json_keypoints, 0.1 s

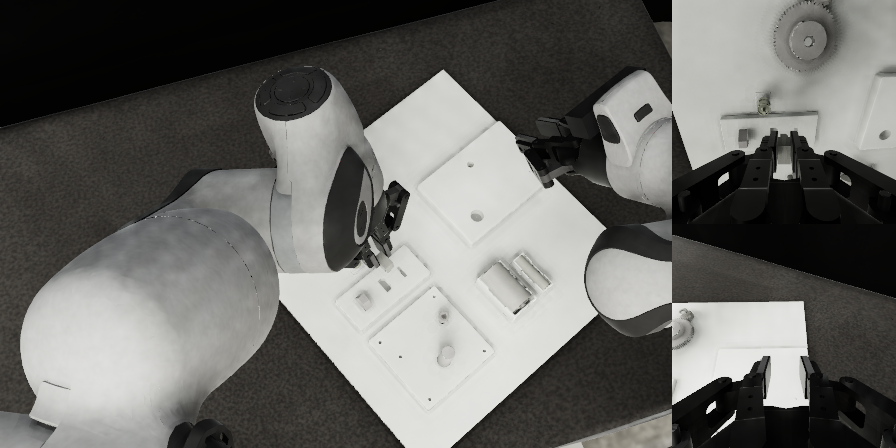R 525 -325 139, 63 26 -73, 38 -93 0, 27. L 468 -105 75, -19 -21 -96, 40 -91 12, 12. Camera 163 41 1033, 34 -11 -93, -30 -95 0
{"right": {"points": [449.2, -356.5, 226.8, 516.0, -303.6, 139.0, 533.7, -347.3, 138.8]}, "left": {"points": [489.8, -79.4, 189.7, 474.0, -119.4, 76.6, 461.3, -90.6, 72.6]}}

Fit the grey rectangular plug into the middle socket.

{"right": {"points": [454.0, -361.2, 223.4, 520.5, -305.9, 136.9, 538.9, -349.3, 136.2]}, "left": {"points": [473.0, -74.9, 178.4, 455.6, -112.6, 65.3, 447.6, -94.2, 62.2]}}
